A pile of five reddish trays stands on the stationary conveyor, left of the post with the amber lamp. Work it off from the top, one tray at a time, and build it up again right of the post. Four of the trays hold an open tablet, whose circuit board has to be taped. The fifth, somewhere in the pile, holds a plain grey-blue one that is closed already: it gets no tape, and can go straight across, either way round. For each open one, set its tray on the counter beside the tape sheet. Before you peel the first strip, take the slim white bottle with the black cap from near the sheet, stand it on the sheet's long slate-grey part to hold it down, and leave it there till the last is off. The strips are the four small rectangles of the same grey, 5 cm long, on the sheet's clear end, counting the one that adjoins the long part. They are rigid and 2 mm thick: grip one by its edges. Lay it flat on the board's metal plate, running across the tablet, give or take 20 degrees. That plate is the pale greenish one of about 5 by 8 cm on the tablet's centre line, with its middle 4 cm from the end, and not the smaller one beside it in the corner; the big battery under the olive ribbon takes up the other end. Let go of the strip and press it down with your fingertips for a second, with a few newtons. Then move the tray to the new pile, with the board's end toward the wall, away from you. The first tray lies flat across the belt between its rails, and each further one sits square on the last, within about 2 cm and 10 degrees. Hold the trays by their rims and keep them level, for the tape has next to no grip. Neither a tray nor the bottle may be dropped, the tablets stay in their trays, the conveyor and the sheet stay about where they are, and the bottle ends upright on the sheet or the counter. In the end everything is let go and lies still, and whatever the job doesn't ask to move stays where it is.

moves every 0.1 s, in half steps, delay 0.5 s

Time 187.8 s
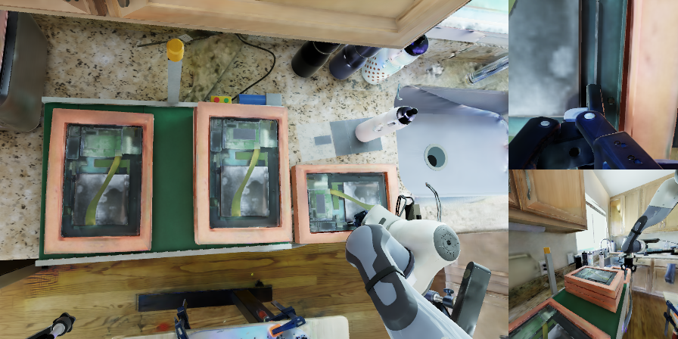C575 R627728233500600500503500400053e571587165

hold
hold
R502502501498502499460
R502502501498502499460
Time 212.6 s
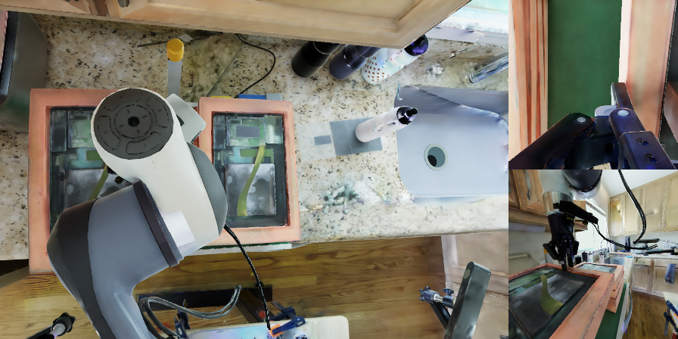C575 R493667269502600500400502492024e542584160

R561500494500476507490
R563500498500474507490
R567502500500470507490
R570504502500468507490
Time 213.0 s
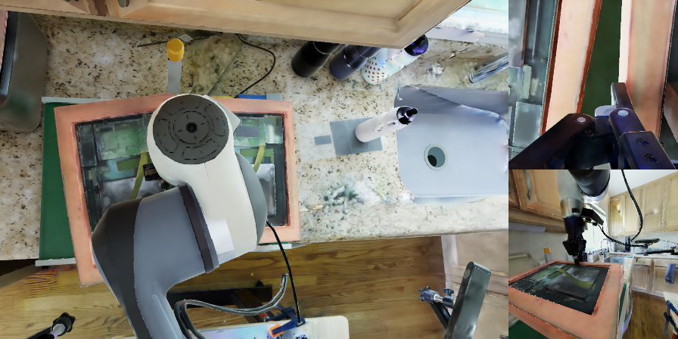C575 R505666268503600500402503482024e543582155

R578504505500466507490
R582504505500464507490
R578504507502464508490
R578504507502464508490
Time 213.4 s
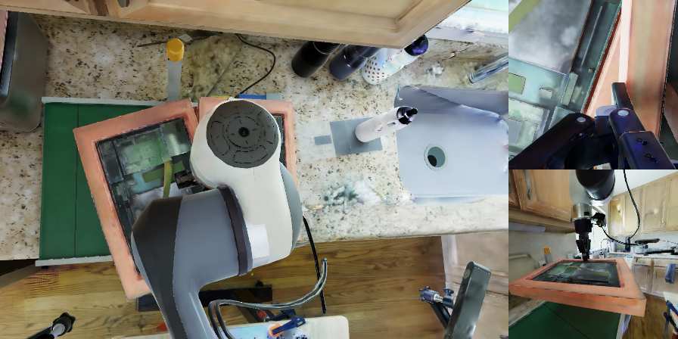C575 R519665267503600499406503466024e544581151

R578504507503464507490
R575504505501464506490
R577506506501464506490
R578506507501462506490
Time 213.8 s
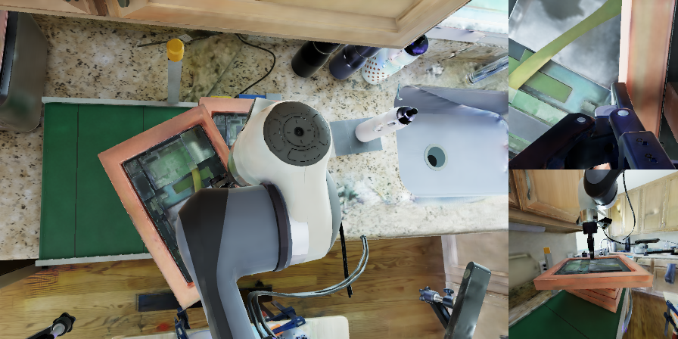C575 R533665267503600499414502449024e546581149

R578506507501464506490
R580508508501464506490
R581508511500462504490
R580510513501462503490
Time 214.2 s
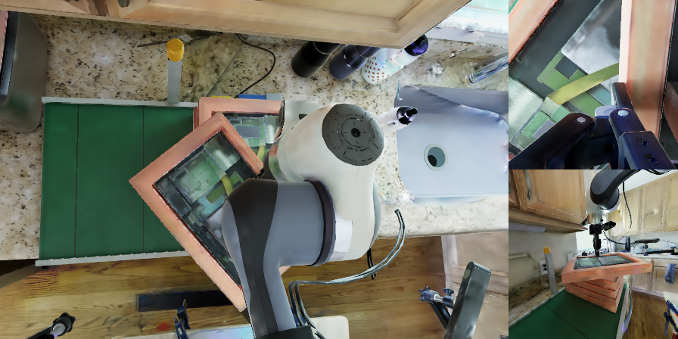C575 R547665268503600499425501433024e547581149

R581510518501464503490
R585512523501464503490
R590514526499464502490
R567514529499474502490
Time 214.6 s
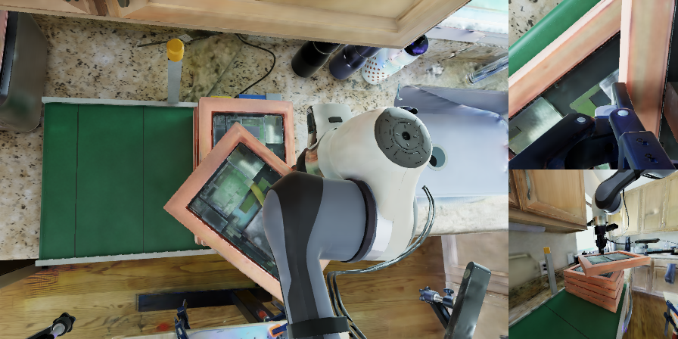C575 R561665267502600500439501420024e549581149

R571514534499476502490
R573514537497474501490
R587512539497470501490
R575512536497476501490
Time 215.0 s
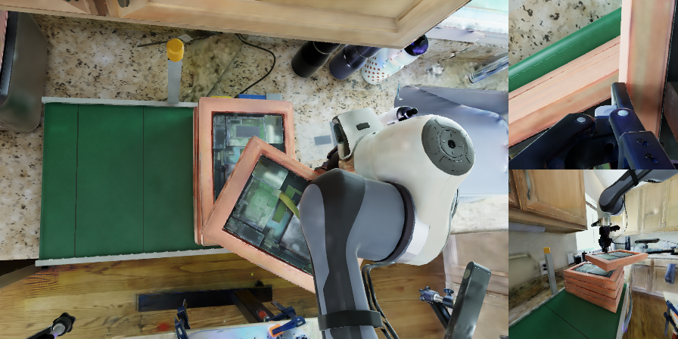C575 R574664266501600501456501410024e551581149

R580514534496478500490
R583514534496478500490
R592514535496474500490
R578514531496480500490
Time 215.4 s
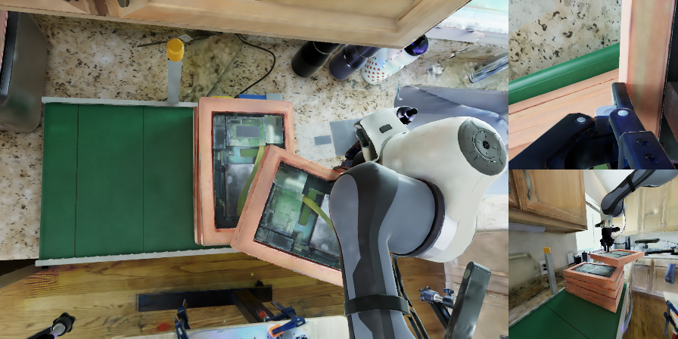C575 R584664267501600501466502406024e553581151

R583518529493480500490
R583522529493478500490
R591522532493476500490
R577522528493480500490
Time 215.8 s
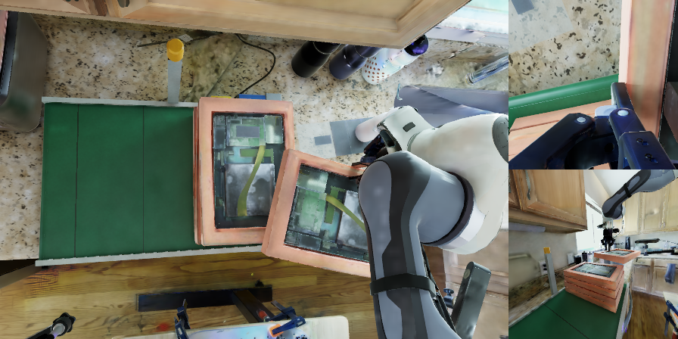C575 R597665270500600503479503402024e557582156

R570544528493482500490
R562564525493484500490
R562582525493484500490
R550572525494488498490
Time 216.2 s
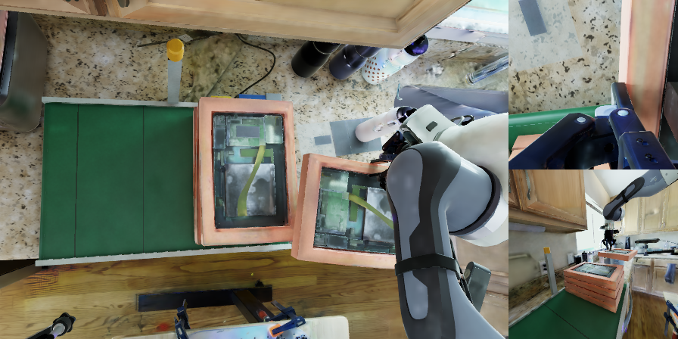C575 R609665272500600503489503401024e561584161

R536582525497492498490
R522590521497494498490
R514600519497494498490
R510590511
